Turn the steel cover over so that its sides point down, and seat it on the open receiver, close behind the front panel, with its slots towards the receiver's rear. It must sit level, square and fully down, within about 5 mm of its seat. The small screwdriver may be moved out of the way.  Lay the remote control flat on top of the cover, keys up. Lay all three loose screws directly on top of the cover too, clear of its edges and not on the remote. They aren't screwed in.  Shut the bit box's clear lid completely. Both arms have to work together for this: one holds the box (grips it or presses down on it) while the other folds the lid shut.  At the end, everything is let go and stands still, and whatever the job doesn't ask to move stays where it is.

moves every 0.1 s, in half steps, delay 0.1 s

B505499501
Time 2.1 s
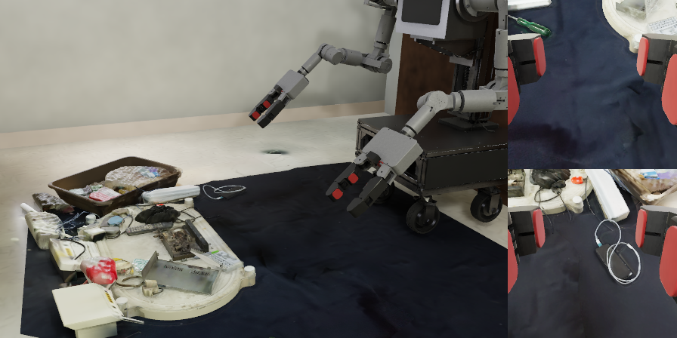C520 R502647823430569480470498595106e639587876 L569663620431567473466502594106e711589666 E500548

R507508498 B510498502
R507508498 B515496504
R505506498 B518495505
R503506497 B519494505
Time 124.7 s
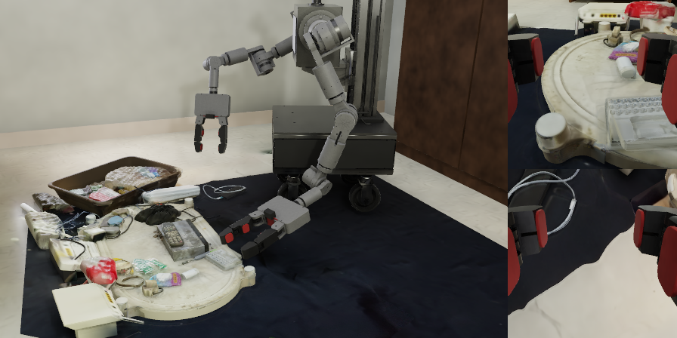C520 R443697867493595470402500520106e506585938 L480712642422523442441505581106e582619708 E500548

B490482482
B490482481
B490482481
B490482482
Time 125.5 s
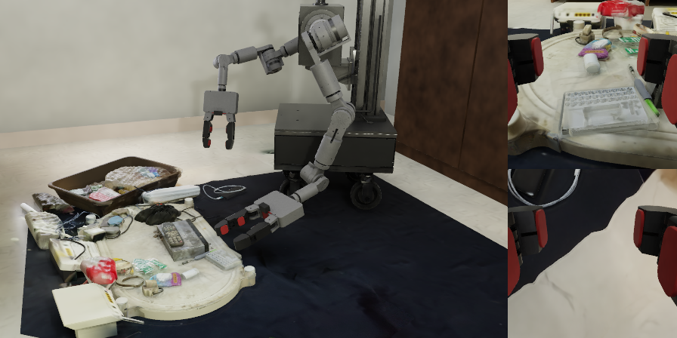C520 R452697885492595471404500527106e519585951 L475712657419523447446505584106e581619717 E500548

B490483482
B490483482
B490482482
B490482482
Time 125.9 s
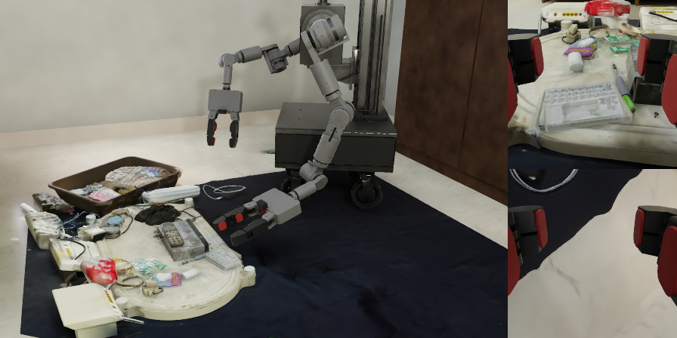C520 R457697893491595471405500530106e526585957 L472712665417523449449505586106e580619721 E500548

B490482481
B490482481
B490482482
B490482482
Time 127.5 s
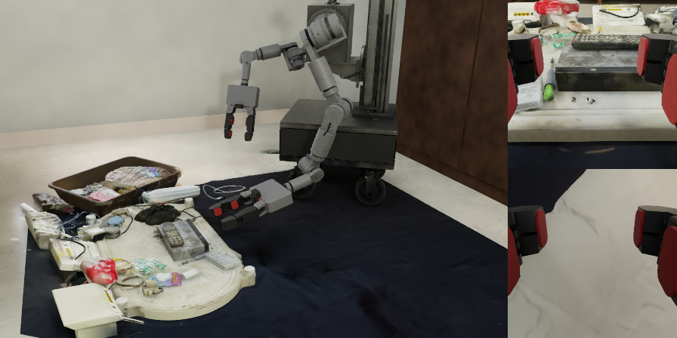C520 R477697923487595472409500541106e552585978 L464712695411523460460505591106e578619738 E500548

hold
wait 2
L495510495501500498460
L489518490501500498460
L489522488500498500478
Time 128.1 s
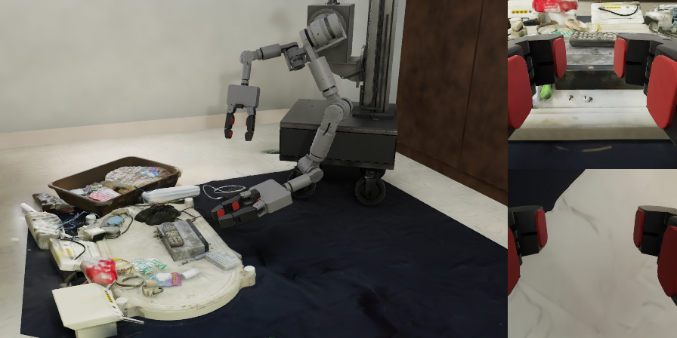C520 R477697923487595472409500541106e553585978 L464715694412525460460505591063e575620739 E500548

L490512492501498502479e449512519
L486510493501500502514
L487518491
L483518490
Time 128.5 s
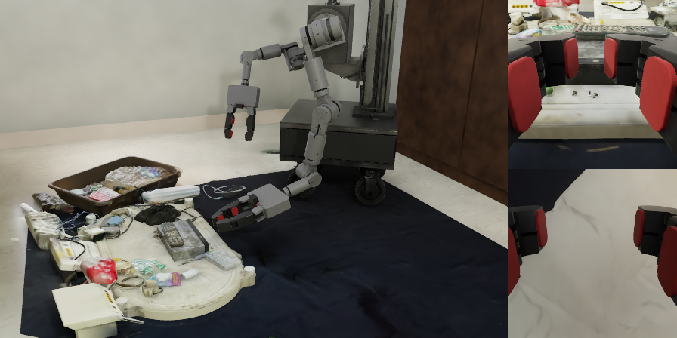C520 R477697923487595472409500541106e553585979 L463719691412525459459505591030e565622742 E500548

L488512493498500501507
L490516494
L490516494
R499494498 L492518494e494524500
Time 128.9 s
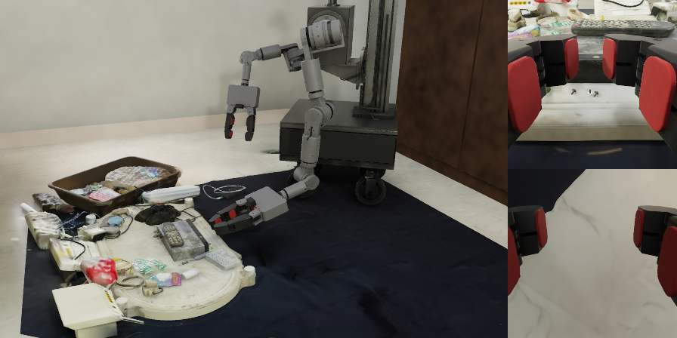C520 R477698923487595472409500541106e553587979 L459721691412525459459505591031e559625744 E500548

L494518493501498502509
R500494500 L494514493
L495510497e496510499
R500494500 L496508499500500500505
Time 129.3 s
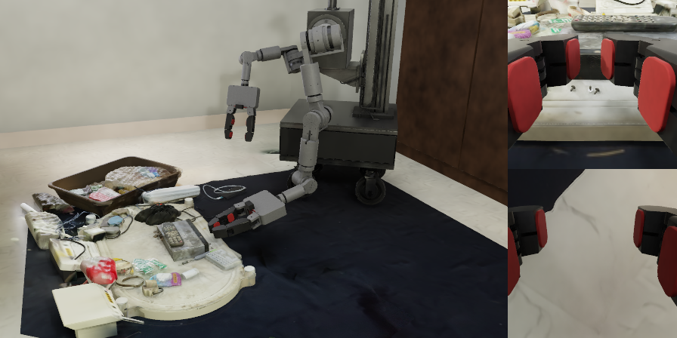C520 R477698923487595472409500541106e552589980 L458724690412524458458505591035e558628744 E500548

R500492500 L496512499500500500506
R500494500 L495512497
L497512497
L497508497500500500506
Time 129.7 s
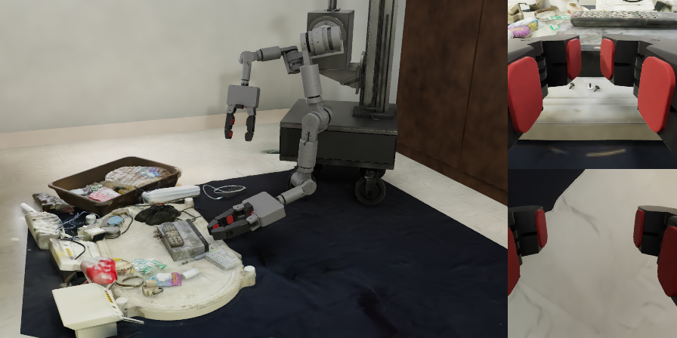C520 R477698923487595473409500541106e552590981 L458726689412525459458505591035e557630744 E500548

R500496500 L497508497499500502507
L497508497e499512498
L498510499
R500496500 L498508499500500500506
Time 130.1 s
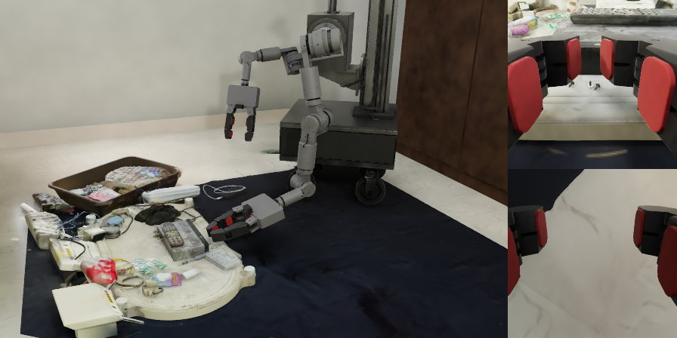C520 R477698924487595473409500541106e552592981 L457727689412524458458505591039e556632743 E500548

R500494500 L498508499
R500494500 L499508498
L500510500
L498508501500500500507
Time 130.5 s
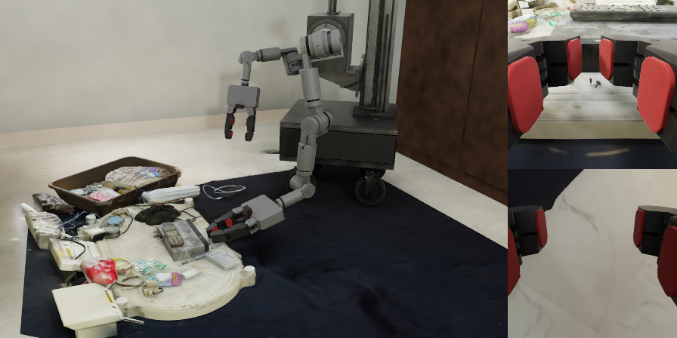C520 R477698924487595473409499541106e552592982 L457729689412524458458505591043e556633743 E500548

L498508499
L499508498
L499508498
L499504498500500500509
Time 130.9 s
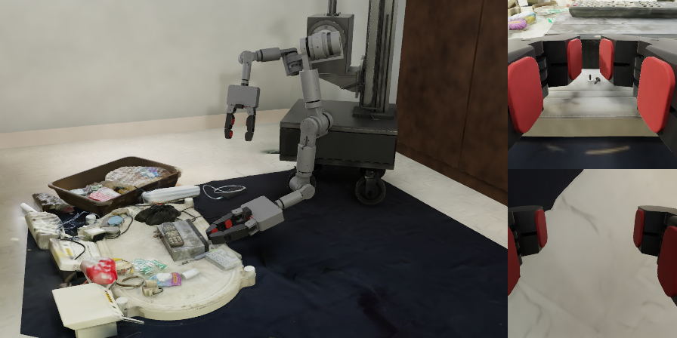C520 R477698924487595473409499541106e552593982 L456730689412525459458505591043e555634743 E500548

hold
hold
hold
L500500500501500502509
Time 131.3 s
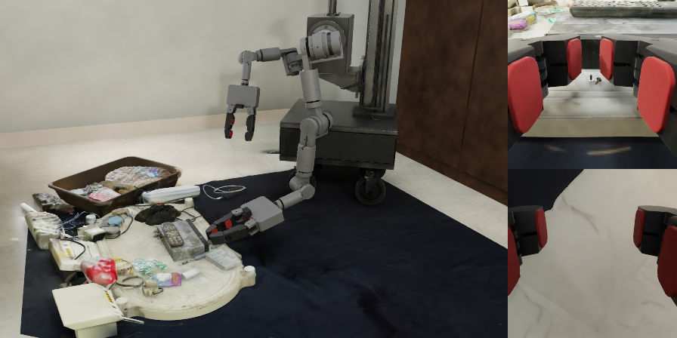C520 R477698924487595473409499541106e552593982 L456730688412525459458505591044e555634743 E500548

hold
hold
hold
L500502500498500501508
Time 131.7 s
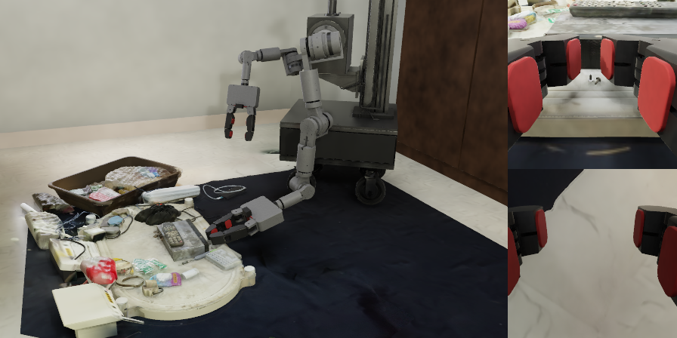C520 R477698924487595473409499541106e552593982 L456730689412525459458505591043e555634743 E500548

hold
hold
hold
L500502500501500502508
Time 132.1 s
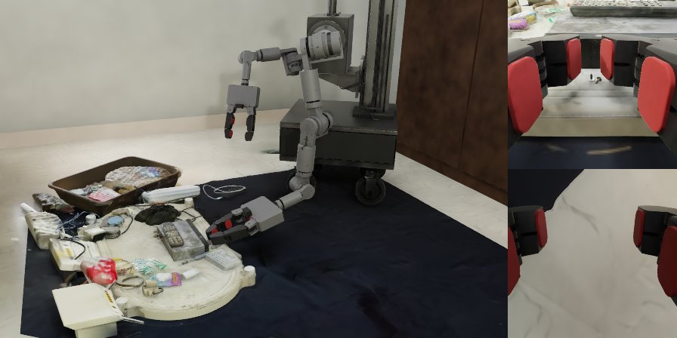C520 R477697924487595473409499541106e552593982 L456730688412525458458505591044e555634743 E500548

hold
hold
hold
L500500500498500501508
